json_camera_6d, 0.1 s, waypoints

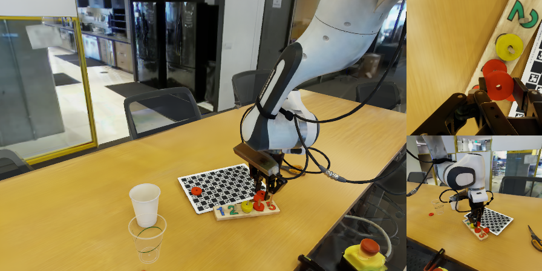R 190 185 845, -8 89 44, -59 -40 70, 37. Camera 593, 4 -90 -42
{"arm": {"position": [0.190, 0.185, 0.845], "rotation": [-0.804, 0.207, -0.557, -0.589, -0.398, 0.703], "gripper": 0.037}}

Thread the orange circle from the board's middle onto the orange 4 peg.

{"arm": {"position": [0.187, 0.193, 0.853], "rotation": [-0.804, 0.220, -0.553, -0.591, -0.406, 0.698], "gripper": 0.000}}
